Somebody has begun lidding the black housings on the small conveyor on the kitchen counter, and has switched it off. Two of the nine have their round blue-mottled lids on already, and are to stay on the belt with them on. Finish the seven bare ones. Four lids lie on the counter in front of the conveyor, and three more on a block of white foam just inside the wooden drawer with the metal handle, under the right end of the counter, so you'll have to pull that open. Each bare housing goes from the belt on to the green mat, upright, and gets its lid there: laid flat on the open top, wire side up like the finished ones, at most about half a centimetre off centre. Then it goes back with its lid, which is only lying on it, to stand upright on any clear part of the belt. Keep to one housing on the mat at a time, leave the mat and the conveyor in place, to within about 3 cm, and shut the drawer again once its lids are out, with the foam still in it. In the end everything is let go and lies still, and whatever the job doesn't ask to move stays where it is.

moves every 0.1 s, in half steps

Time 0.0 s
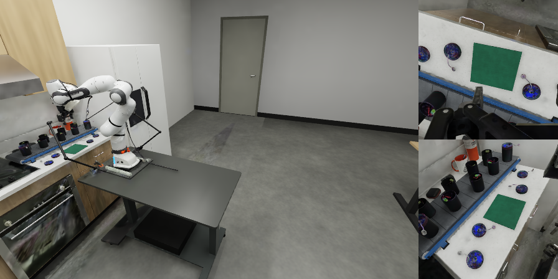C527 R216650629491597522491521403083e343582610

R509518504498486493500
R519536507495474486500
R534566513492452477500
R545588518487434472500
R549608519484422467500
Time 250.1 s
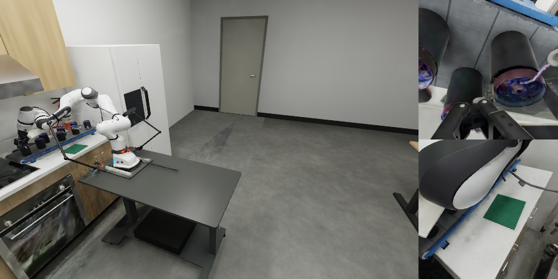C527 R126690604454589501498500400060e255609666

R501500504
R501498504
R503498505
R503498503
R503498503
R503498503
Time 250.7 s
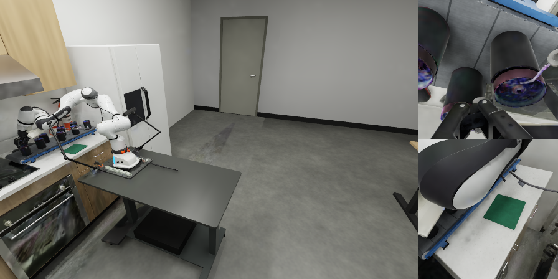C527 R126691604454589500499500400060e255609666

R503498503
R503498503
R503498503
R503498503
hold
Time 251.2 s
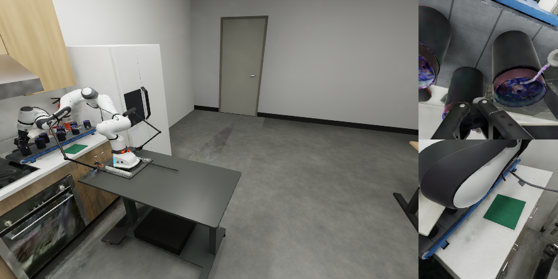C527 R126691605454589501500500400060e255609666

hold
R503498497
R503498497
R503498497500500500523
R505500497500500500523
R505500497500500500523
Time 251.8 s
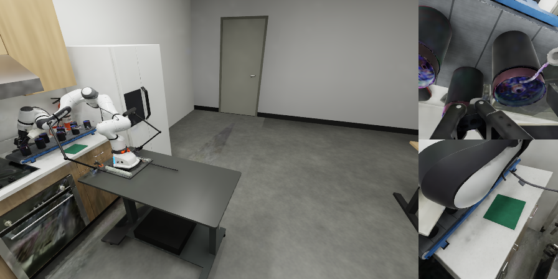C527 R126690604454589501500501400070e256609666

R502500499500500500517
R515482504498502499509
R526462511
R546450539496508501500
R563446568496512501500
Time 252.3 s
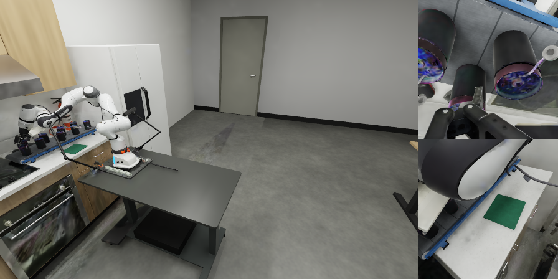C527 R129685607453588500498499400083e261606668

R577456607493516502500
R587468633491520504500e626466564
R590470644489522503500e632472564
R591466640487524501500
R587440624491528496500
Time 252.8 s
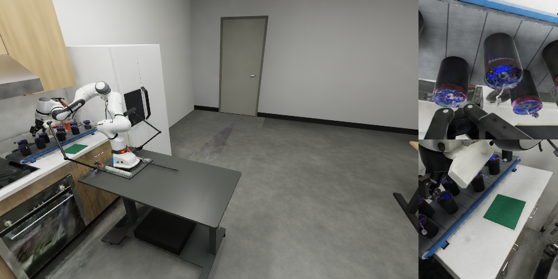C527 R144678633452588502485494401083e282599678

R584416611496530491500
R576398597504530486500
R570392589509530482500
R555404574510526484500
R542414567512522487500
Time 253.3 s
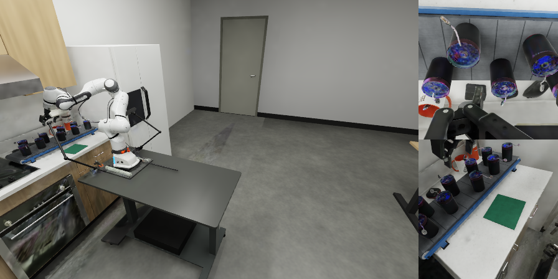C527 R158662651460591511467496406083e299594678

R523440547508514492500
R510460532505508495500
R503474519503504497500
R500478515
R499478512
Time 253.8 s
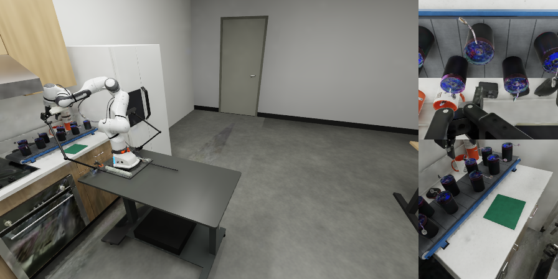C527 R160658654462591515463500407083e301592676

R499478512
R497480510
R498486506
R498492501
hold
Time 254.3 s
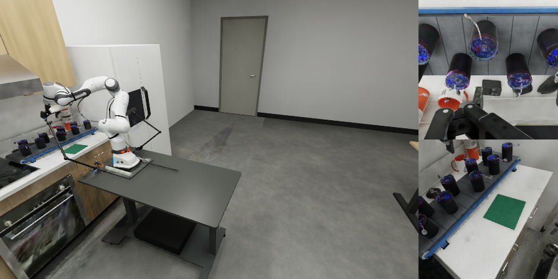C527 R160655656463592516462501408083e301592676

hold
R499502496
R499502496
R499502496
hold
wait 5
